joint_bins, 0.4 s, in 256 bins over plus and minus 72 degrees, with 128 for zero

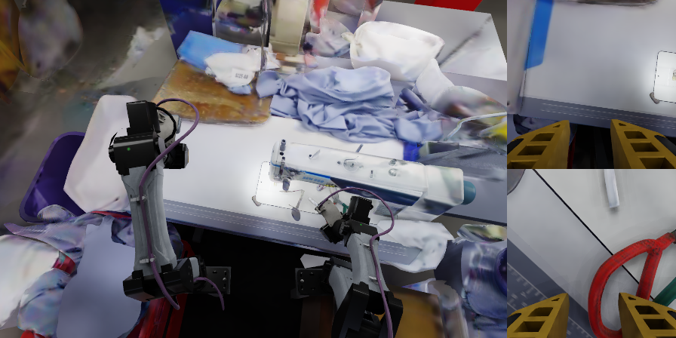R joints -18 55 19 -34 -12 -55, 182 -232 111, 37 10 -92, 60 -78 15, 36. L joints 12 78 99 -83 7 12, 279 250 405, 47 -2 -88, -2 -100 1, 29. Camera -84 41 1045, 46 0 -89, 2 -100 1

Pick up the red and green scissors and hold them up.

128 129 127 129 128 128 96 128 128 128 128 128 128 79
